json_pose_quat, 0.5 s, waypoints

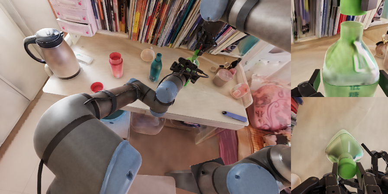R 539 -448 243, 1 0 -100, -100 1 -1, 30. L 532 -438 138, 61 -72 -31, -76 -65 -1, 88. Camera 114 -38 655, 47 -20 -86, -24 -97 10
{"right": {"position": [0.539, -0.448, 0.243], "rotation": [0.001, -0.705, 0.710, -0.003], "gripper": 0.030}, "left": {"position": [0.532, -0.438, 0.138], "rotation": [0.245, 0.734, -0.342, 0.533], "gripper": 0.088}}

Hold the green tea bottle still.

{"right": {"position": [0.540, -0.448, 0.237], "rotation": [0.000, -0.705, 0.709, -0.001], "gripper": 0.000}, "left": {"position": [0.533, -0.440, 0.138], "rotation": [0.247, 0.733, -0.341, 0.534], "gripper": 0.038}}
